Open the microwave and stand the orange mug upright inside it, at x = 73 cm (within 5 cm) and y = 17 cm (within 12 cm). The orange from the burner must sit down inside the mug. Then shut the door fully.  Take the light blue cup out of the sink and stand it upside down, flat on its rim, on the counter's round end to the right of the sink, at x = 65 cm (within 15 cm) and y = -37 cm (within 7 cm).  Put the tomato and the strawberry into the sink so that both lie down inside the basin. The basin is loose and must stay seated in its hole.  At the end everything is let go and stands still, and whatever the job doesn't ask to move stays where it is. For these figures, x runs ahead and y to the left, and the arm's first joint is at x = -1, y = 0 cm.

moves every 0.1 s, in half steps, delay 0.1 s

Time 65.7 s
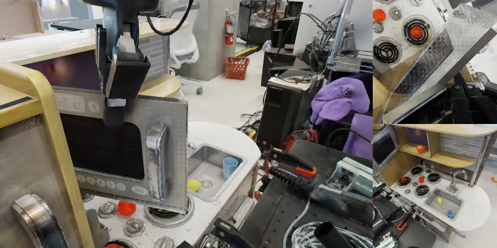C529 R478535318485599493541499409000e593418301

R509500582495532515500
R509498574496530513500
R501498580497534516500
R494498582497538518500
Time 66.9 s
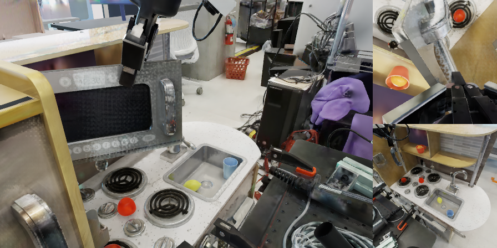C529 R474536351462593501497500400000e588419305

R454536576502542515500
R457532568502538513500
R451540573503538509500
R447542574505538510500
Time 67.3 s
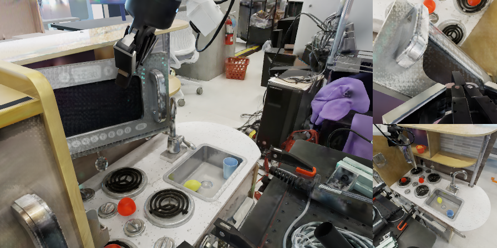C529 R469540360457590508480500402000e580422306

R447536566503536509500
R446532561504534507500
R447526551503530505500
R448520547503528505500
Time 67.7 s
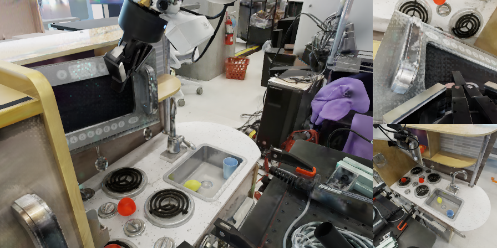C529 R464545368456588516466500406000e570425306

R453516540503524505500
R462510528503518503500
R466508521503514503500
R470504518503512503500
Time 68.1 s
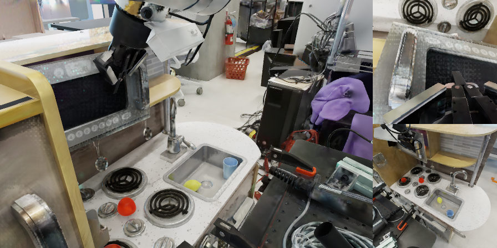C529 R459547373457588520457500410000e563429307

R470502518503512503500
R470502518501512502500
R470502516501512502500
R476502512501510502500
